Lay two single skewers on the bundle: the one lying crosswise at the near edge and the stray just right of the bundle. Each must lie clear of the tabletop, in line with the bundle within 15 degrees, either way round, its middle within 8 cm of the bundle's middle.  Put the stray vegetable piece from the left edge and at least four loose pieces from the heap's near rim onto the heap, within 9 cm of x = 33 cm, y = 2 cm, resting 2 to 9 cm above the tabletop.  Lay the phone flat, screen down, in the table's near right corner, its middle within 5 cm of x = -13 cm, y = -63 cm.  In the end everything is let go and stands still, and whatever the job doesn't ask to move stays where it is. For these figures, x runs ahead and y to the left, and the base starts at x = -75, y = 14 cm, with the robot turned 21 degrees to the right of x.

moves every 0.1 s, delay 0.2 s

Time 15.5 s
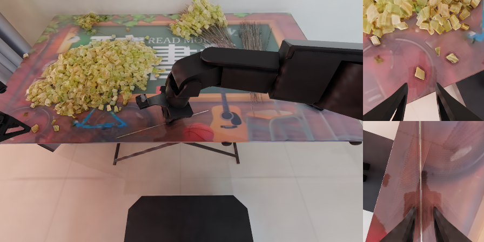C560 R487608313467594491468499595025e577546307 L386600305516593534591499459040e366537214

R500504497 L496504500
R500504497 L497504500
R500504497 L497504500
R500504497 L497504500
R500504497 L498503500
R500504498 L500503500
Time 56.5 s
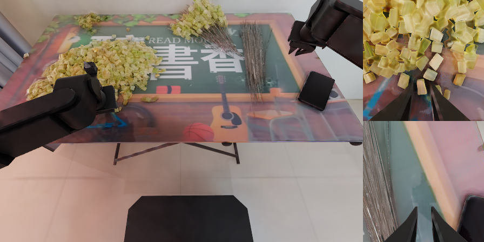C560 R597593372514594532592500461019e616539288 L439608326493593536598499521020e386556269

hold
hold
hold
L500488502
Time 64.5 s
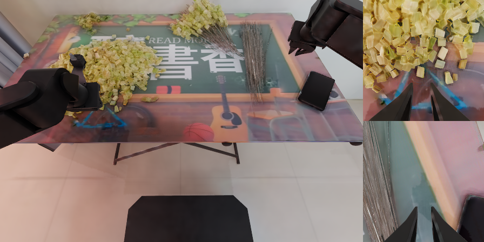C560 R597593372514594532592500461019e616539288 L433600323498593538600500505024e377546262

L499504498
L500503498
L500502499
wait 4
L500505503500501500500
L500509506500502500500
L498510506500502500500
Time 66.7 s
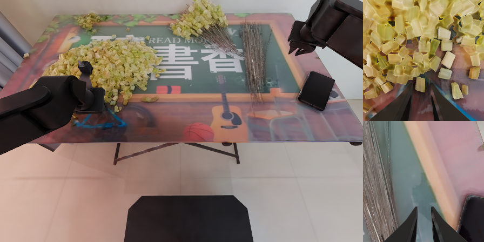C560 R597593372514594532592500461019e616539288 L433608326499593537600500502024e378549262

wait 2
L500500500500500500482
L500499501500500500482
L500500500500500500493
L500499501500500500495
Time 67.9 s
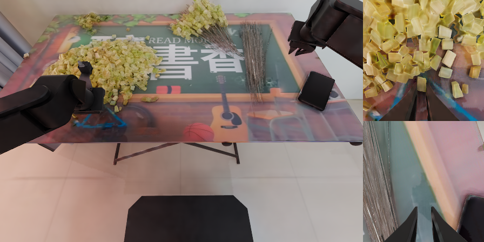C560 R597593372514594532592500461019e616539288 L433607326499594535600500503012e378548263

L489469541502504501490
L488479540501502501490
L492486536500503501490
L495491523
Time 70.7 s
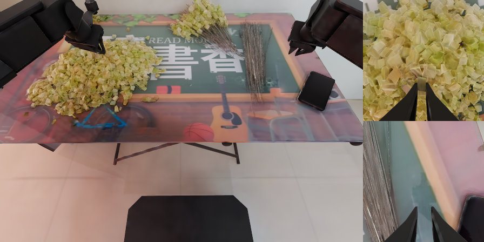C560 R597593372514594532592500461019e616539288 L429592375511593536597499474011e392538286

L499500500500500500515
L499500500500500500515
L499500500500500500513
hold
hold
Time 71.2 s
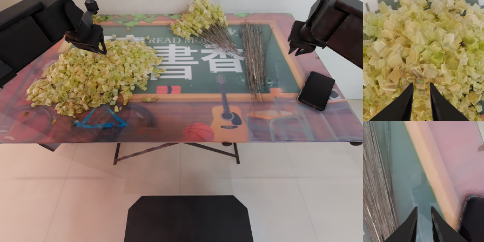C560 R597593372514594532592500461019e616539288 L429592375511593536597499474024e392538287

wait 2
L493492498501499500500
L487484497501498500500
L474485494502497500500
L461491492503495500500
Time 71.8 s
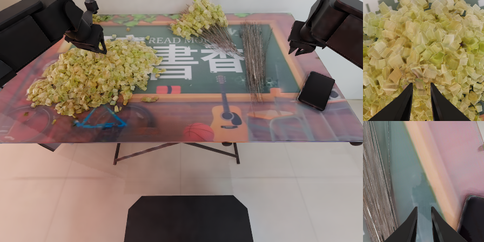C560 R597593372514594532592500461019e616539288 L429591375511593536597499474025e392538286

L455497489503493500500
L458499487502494500500
L461503485501495500500
L460501487502495500500
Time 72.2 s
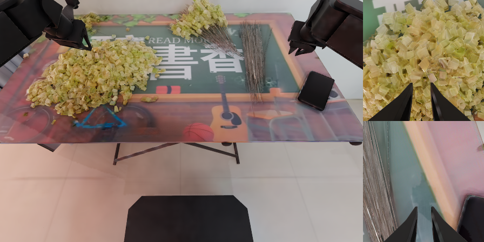C560 R597593372514594532592500461019e616539288 L416588374508591540598500480025e386535281

L472500490501496499500
L470500490501496500500
L465501490502495500500
L453502486502493500500e486503477
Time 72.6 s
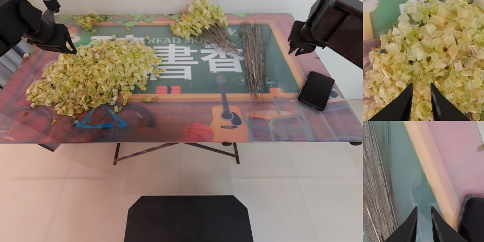C560 R597593373514594532592500461019e616539288 L405588370506590542599500484025e381534275

L462502489500494500500e490504482
L464502490501494500505
L463500491502495500505
L452501486501492501500
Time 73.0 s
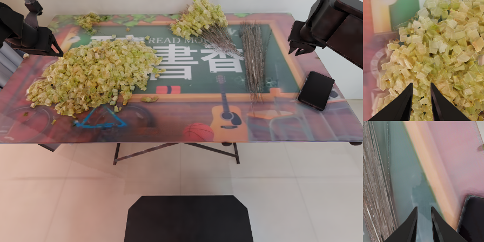C560 R597593373514594532592500461019e616539288 L394588368505589545599500489026e378535269

L461501488501493501500
L466501488501495500500
L464501488501495499500
L452501486501492500500
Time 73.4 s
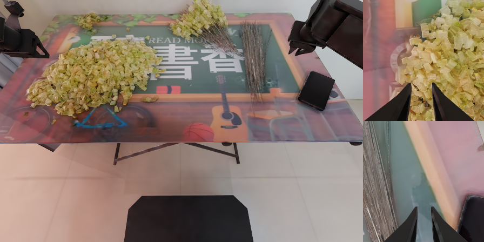C560 R597593373514594532592500461019e616539288 L383588366502588548600500495029e376534265

L460500487501493501500
L464501487501494501500
L465501488501495500500
L459501487501493500500
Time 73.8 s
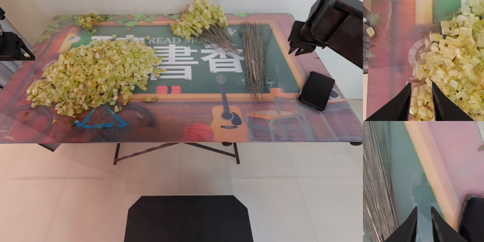C560 R597593373514594532592500461019e616539288 L372588363500587550600500500029e374533262

L461499487501493500500
L468500487500494500500
L474500490501496500500
L477500491501496500500
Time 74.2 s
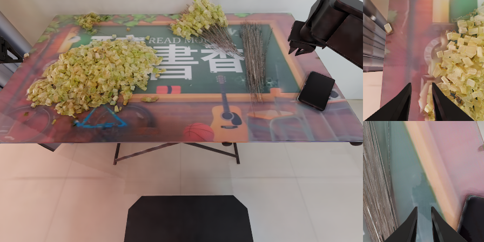C560 R597593372514594532592500461019e616539288 L362589361498586551600499505029e373532261

L477500490500496501500
L480499490500497501500
L481499491500497501500e497503493
L482498491500497500500e498503493
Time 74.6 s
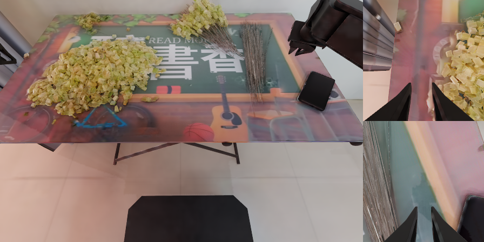C560 R597593372514594532592500461019e616539288 L357589360497585552600499507029e373532260

L483500492500496500500
L486501493
L490501494
L492500495
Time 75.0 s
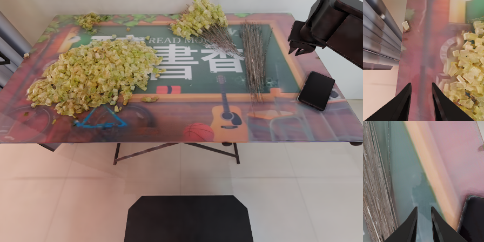C560 R597593372514594532592500461019e616539288 L353589359496585553600499509029e372532259

L493499495
L494500495
L493500495
L494500496
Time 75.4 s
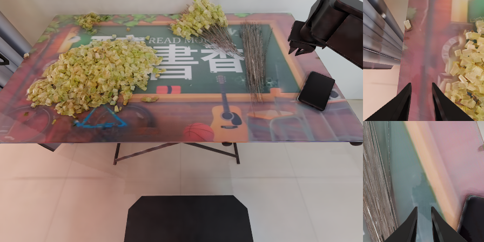C560 R597593372514594532592500461019e616539288 L352589359496585553600499510029e372532259

L494499496
L495499497
L497500498
hold
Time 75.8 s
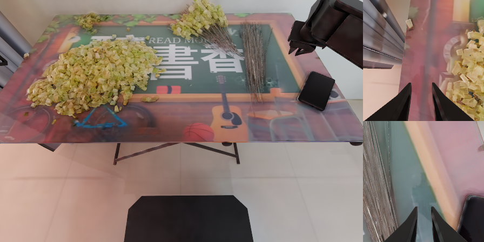C560 R597593372514594532592500461019e616539288 L351589358495585553599499510029e372532259

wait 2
B506501500
B510503500
B515504500
B518506499
B519507499
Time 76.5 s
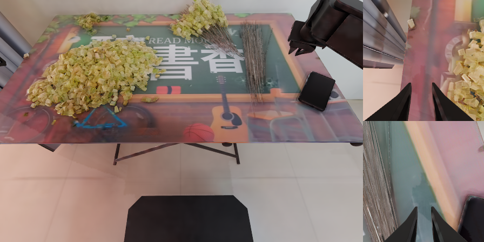C560 R597593373514594532592500461019e616539288 L350589358495585552599500511029e372532259

B520508500
B519508499
B519508499
B519508499
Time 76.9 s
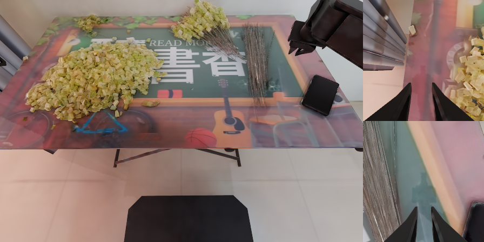C561 R598596372514594532592500461019e618542288 L352592357495585552599500511029e374535258

B519508499
B520508499
B520508499
B520508500
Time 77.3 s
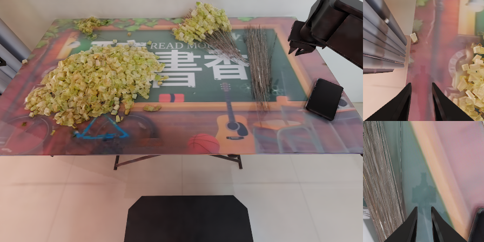C560 R598594372514594532592500461019e617540287 L352590357495585552599500511029e373533258

B519508500
B519508499
B519508499
B519508499
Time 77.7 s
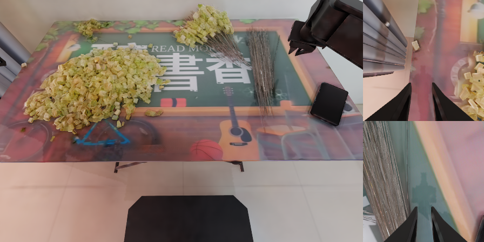C561 R597598373513594532592500462019e617544288 L350593356494585552599500511029e373537257

B519508499
B519508499
B520508499
B520508499
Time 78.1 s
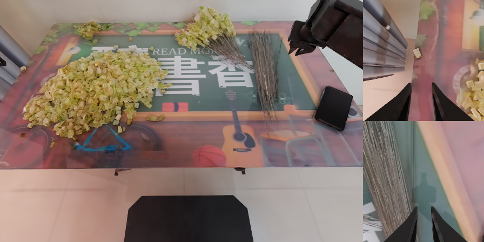C560 R595596373514594532592500461019e615542288 L349591358495585552599500511029e371535258

B520508500
B519508500
B519508499
B514506499
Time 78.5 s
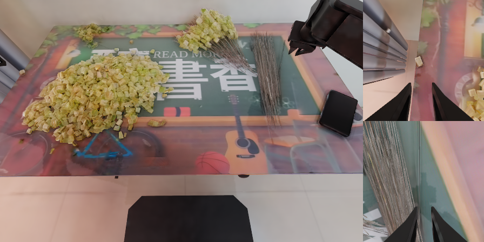C560 R597596374513594533593500462019e617542289 L351592356494585552599500512029e374535257

B510505500
B506503500
hold
hold
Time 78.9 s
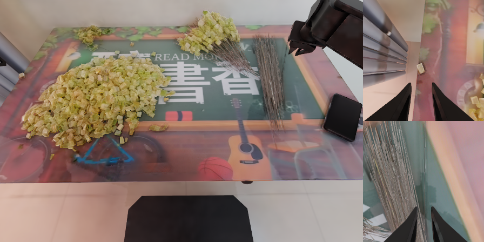C560 R596594373513594532592500461019e615539288 L349589357495585552599500511029e372533258

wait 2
R502512504
R504523507
R506535506497502502500
R503538505497502502500
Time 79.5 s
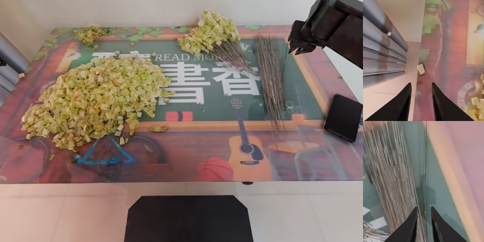C560 R597595374514593534593500462019e615540288 L350589357495585552599500511029e372533258

R502522504
R501509500
L500510501
R498500501 L500519502
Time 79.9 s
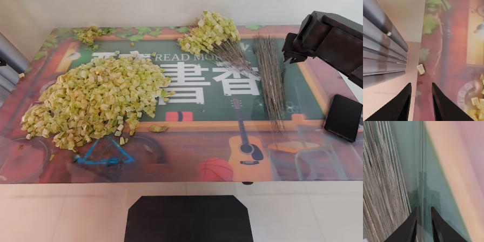C560 R599605376514594532592499461019e612544290 L350589357495585552599500511029e372533258

R498500501 L500520500
R498504501 L506521503
R498507501 L506518506
R498508501 L505518505
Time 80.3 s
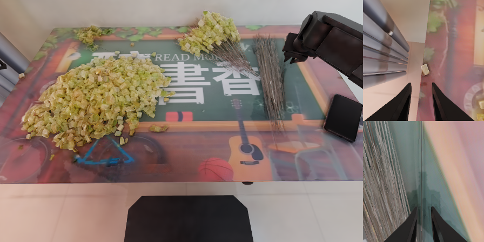C560 R599605376514594532592499461019e612544290 L347593357494584553599500512029e372534259

R498509499 L505517504499500499500
R498508499 L505514504
R498508499 L505514503
R498507500 L505514503
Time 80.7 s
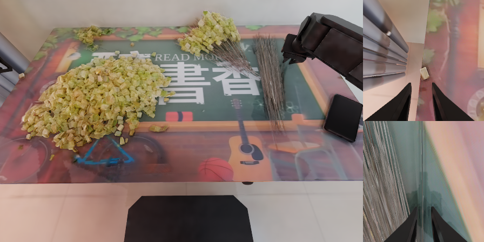C560 R599607377514594532592500460019e611545290 L347597358494584554599499512029e374536261

R498507500 L505514504
R498506499 L506511504
R498505498 L506508503
R498505499 L506505502
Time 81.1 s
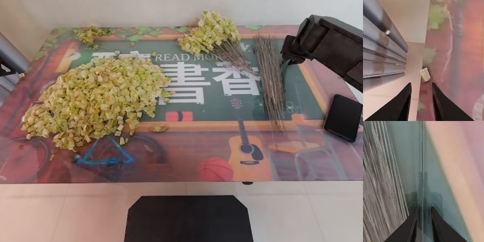C560 R599608377514594532592500461019e610545291 L347600359494584553599499512029e375537263

R497504499 L506504502
R498504499 L506504503
R497504499 L506504503
R498504498 L506503503
R498504499 L503501502
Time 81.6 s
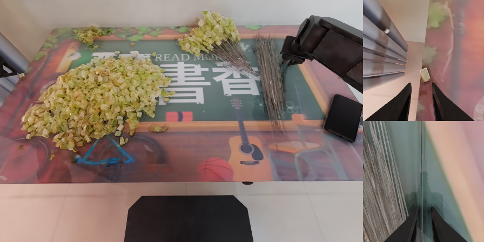C560 R599608377514594532592500460019e610546290 L347601359494585553599499512029e375537264

R498504498
R498504498
R499503498
R499503498
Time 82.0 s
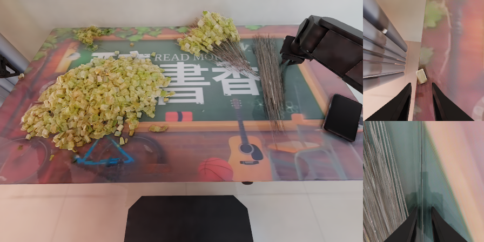C560 R599608377514594532592500460019e610546291 L348602359495585553599499512029e376538264

R499503498
R499503498
R499503498
R499502498
R499503498
R499503499
R499502499
R500503498
R500502498
R500503498499499500480
R500502499499499500480
R498501498499498500492
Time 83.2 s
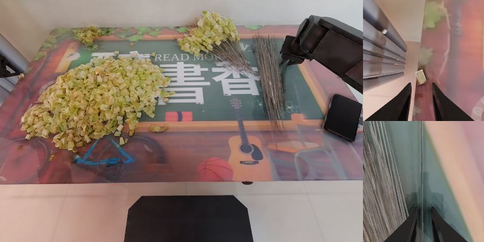C560 R600608377514594532592500460013e610546290 L349602360495585553599499512029e376538264

R496501499
R497501499
R497501498
R497500499500495500499
R498500498500492500499
R499499498500487500499 L499503502500495500500
